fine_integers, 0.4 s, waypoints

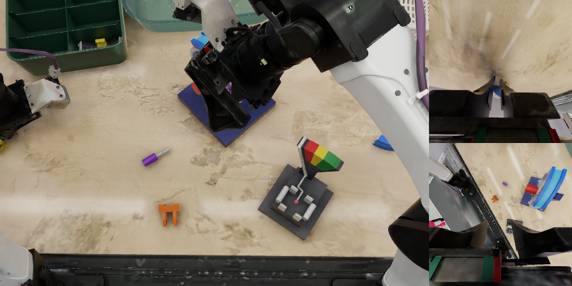R 246 -8 295, 2 59 -81, 83 -46 -32, 62. L 316 424 17, 2 -3 -100, -90 -43 -1, 15. Camera -2 -2 848, 33 1 -94, 1 -100 -1
24642,-758,29506,-22643,-11989,-4145,6170,31597,42424,1741,26412,-16746,581,1490

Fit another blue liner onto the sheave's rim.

24638,-759,29501,-22643,-11989,-4142,6172,30377,41982,3750,26056,-16463,31,0
